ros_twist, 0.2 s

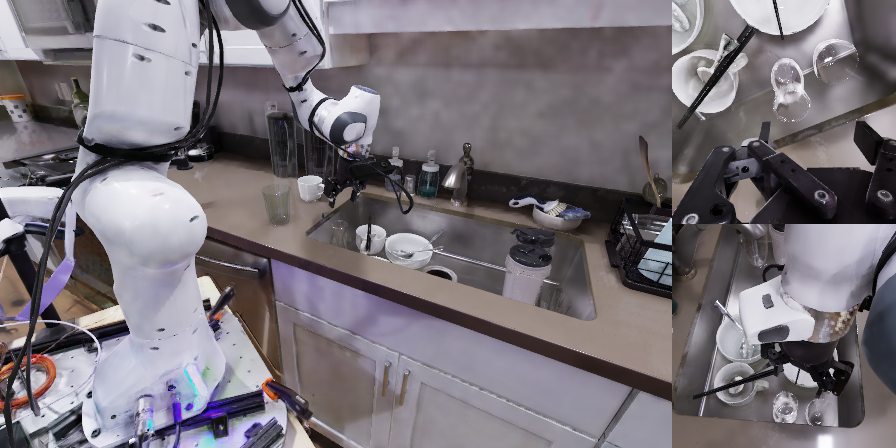R 542 248 64, -4 23 -97, -100 2 5, 78. Camera -12 -485 486, 51 71 -47, 81 -59 -1

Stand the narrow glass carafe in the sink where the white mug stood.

twist: {linear: {x: 0.000, y: 0.008, z: -0.030}, angular: {x: 0.02, y: -0.01, z: 0.03}}
gripper: {position: 0.078}
